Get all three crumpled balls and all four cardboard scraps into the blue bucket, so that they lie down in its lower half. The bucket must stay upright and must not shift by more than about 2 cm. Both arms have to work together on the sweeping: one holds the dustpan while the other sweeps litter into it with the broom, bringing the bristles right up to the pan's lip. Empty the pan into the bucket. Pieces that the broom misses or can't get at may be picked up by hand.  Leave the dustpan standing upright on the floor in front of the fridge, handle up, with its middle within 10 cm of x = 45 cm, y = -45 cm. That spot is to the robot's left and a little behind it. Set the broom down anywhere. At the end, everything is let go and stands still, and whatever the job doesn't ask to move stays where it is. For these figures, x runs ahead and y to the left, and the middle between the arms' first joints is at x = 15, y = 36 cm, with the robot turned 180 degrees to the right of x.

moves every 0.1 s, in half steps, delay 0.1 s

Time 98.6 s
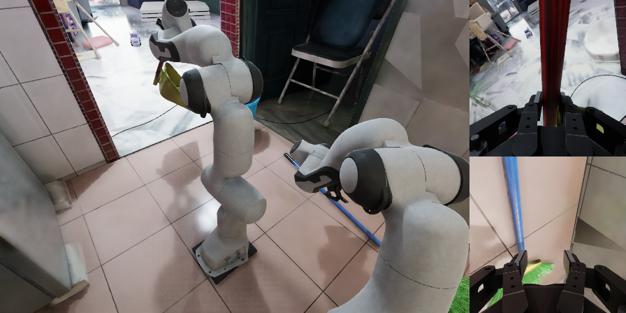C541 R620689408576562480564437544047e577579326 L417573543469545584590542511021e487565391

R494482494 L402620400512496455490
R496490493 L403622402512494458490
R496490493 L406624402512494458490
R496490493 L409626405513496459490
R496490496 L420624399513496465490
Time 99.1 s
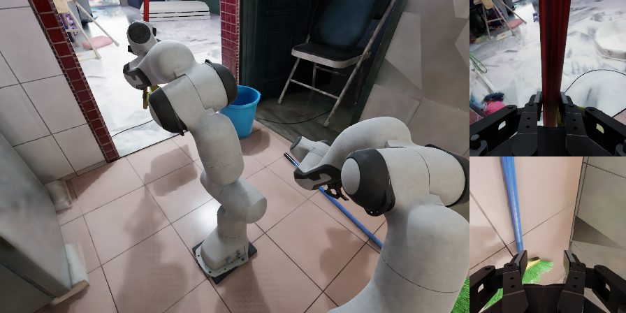C541 R620688408575562479564437543047e576578324 L390591522470548582595520523021e472566377

R499490499 L431624393514494469490
R500488500 L446618379513492476490
R501490501 L456614370513490482490
R503492500 L464610364511490486490
R503496500 L468604363513488487490
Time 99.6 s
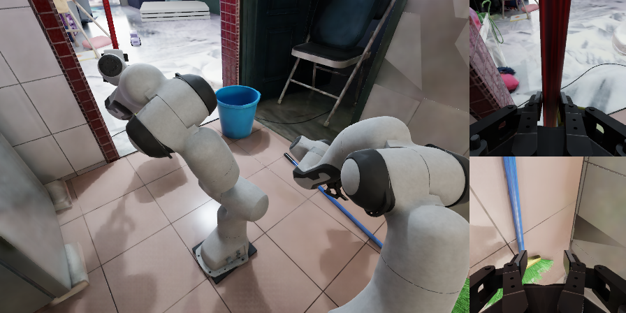C541 R619687407575563479565437543047e576578324 L369610495464549580593509536021e463570362

L471602363513488490490
L471600365513488490490
L473600367513488490490
L471602368513488490490
L471604368513488490490
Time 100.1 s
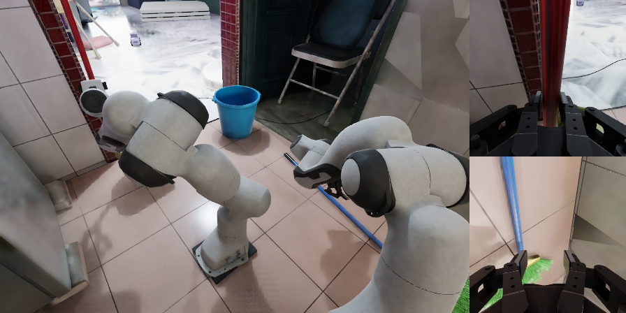C541 R620686407575563479565437543047e576577323 L353626464453548574586505551021e461575346

L471606371514488492490
L471606374514488492490
L472604378513488493490
L479598397514490494490
L485590414514492494490
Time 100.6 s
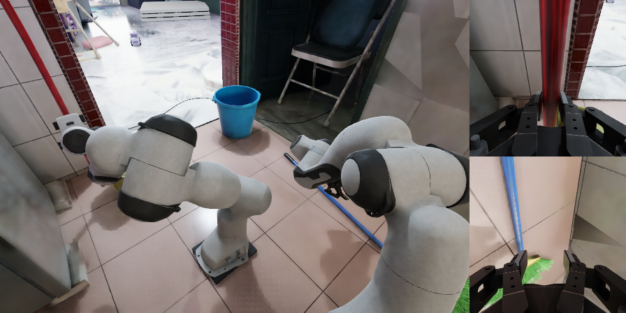C541 R620687407575562479565437543047e576577323 L339644431443549566576501565021e460583333

L497578449513498496490
L507568479511502497490
L511558506510506499490
L513552521510508499490
L513552530508510500490
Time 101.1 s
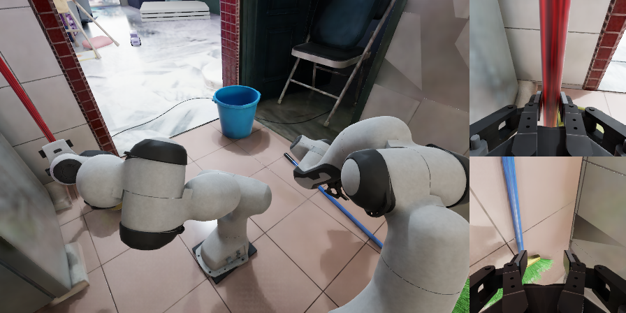C541 R620687407575562478565437543047e576577323 L334655416440548564572498569021e458590325

L510552535508510500490
L512542544508510500490
L514530551511510500490
L518522555508512500540
L519518557508512500540
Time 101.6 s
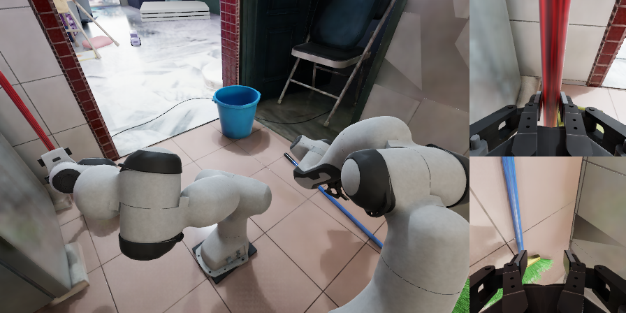C541 R620687407575562478565437543047e576577323 L333659413440548564572498570021e456594322

L519516554507510501540
L521518555506510500540
L522520551506510500528
L518520533504508499516
L514518511
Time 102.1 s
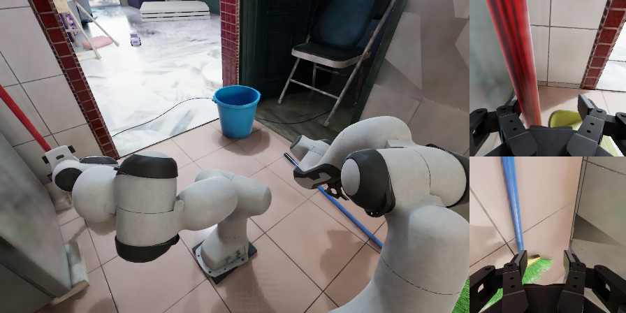C541 R620687407575562478565437543047e576577323 L334660420442546568575496566071e454596322

L510514499
L507506493
L506502492
L504498493
L504498493
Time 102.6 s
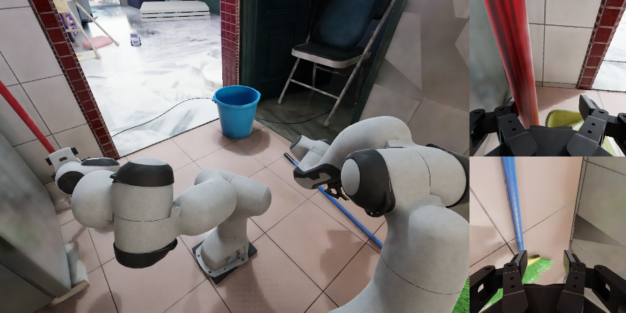C541 R620687407575563478565437543047e576577323 L335662421443545569576495565072e453599320

L504496493
L504496493
L516486479
L530476465
L548464444
L561458428
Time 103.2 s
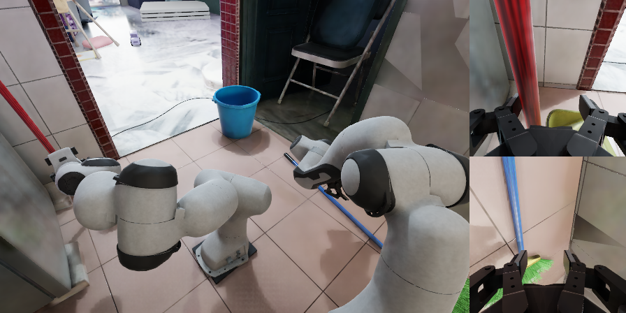C541 R620687407575563479565437543047e576577323 L337658417442544569575495566072e458598318

L561466431
L554476441496500496500
L536492468496500496500
L518502490496500496500
L508508506496502496500
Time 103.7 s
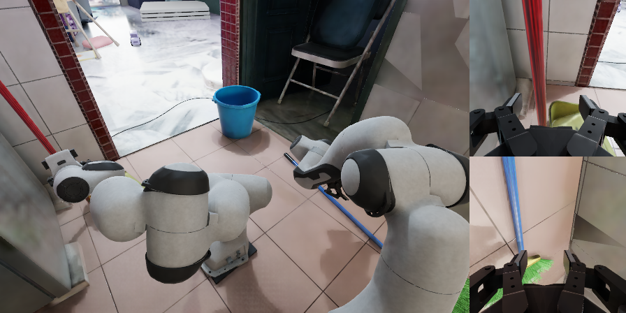C541 R620687407575563479565437543047e576577323 L346652406441544568575496566072e472595312

L501508510496502496500
L497506508
L496506507
L496506504
L493504504
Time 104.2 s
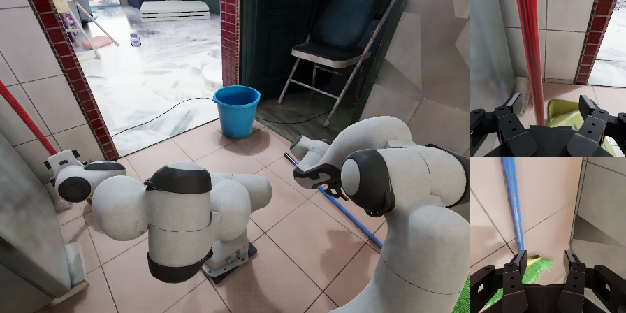C541 R620687407575563479565437543047e576577323 L347653407443545568575497566072e473594313

L491500503
L491498503
L492498500
L493498499
L496500499
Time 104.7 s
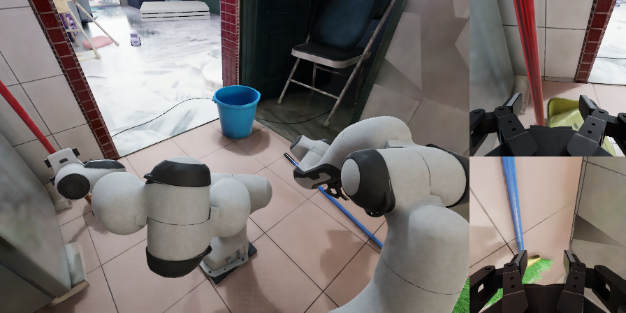C541 R620687407575563479565437543047e576577324 L346652407443546568575497566072e472593314

hold
hold
hold
hold
hold
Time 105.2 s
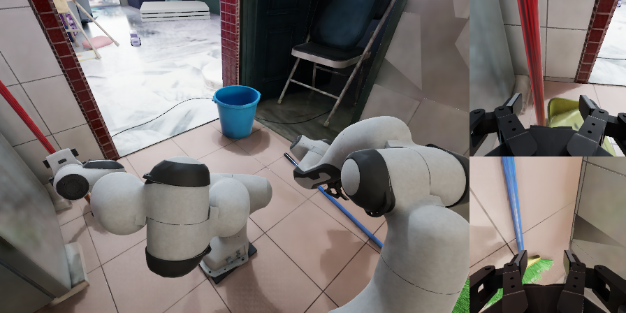C541 R620687407575563479565437543047e576577324 L346653407443546568575496566072e472593314

hold
hold
hold
hold
hold
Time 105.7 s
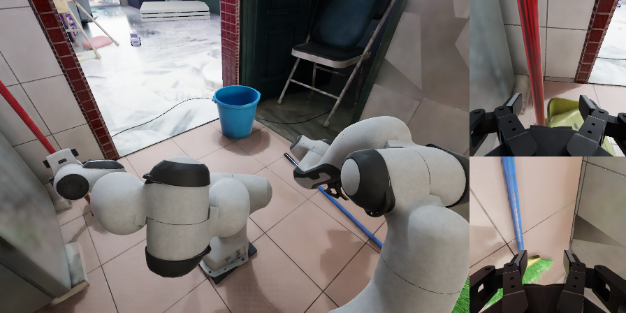C541 R620687407575563479565437543047e576577324 L346653407443546568575496566072e472593314

hold
hold
hold
hold
hold
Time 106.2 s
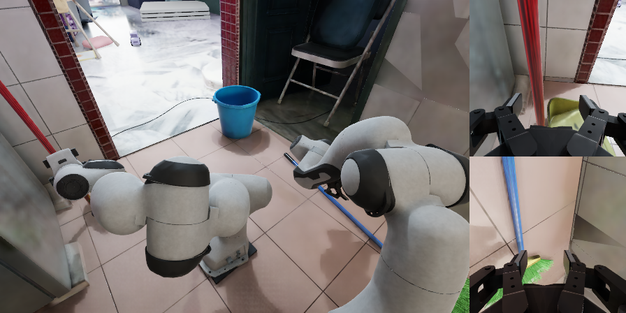C541 R620687407575563479565437543047e576577324 L346653407443546568575496566072e472593314

done
